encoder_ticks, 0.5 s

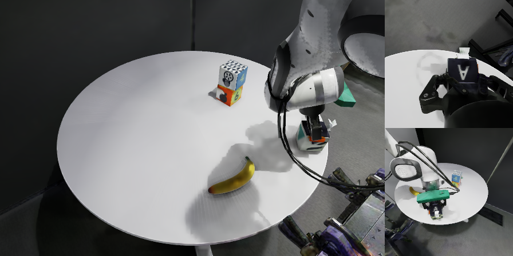R joints 31 56 -44 -126 44 149 -87, 425 -228 51, -24 -24 -94, -70 72 -1, 67. Camera 215 473 679, 55 -45 -70, -64 -77 1
2404,2686,1546,616,2543,3746,1055,67

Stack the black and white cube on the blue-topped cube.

2422,2648,1510,600,2540,3720,1050,27
